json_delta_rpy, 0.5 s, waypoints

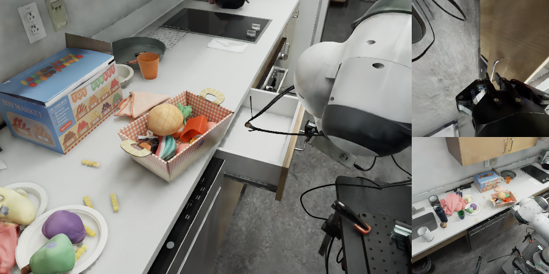R 267 -422 107, 30 -49 -82, 90 -14 42, 24. Camera 446 450 819, 16 -75 -65, -98 -21 0

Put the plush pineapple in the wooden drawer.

{"arm": {"position": {"x": 46.7, "y": 89.6, "z": 96.5}, "rotation": {"roll": 8.1, "pitch": 4.9, "yaw": 1.2}, "grip": 0.73}}
